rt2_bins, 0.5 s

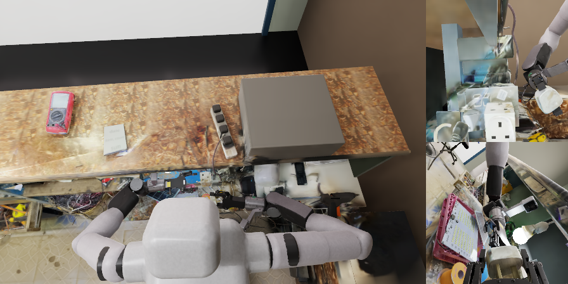R 222 -57 154, 21 97 -8, 53 -4 85, 51. L 321 24 105, 3 -100 5, -100 -3 -1, 62. Camera -4 -44 1218, 42 -2 -91, -7 -100 0

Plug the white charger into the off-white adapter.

0 128 128 128 127 127 128 219 100 135 139 127 140 133 0
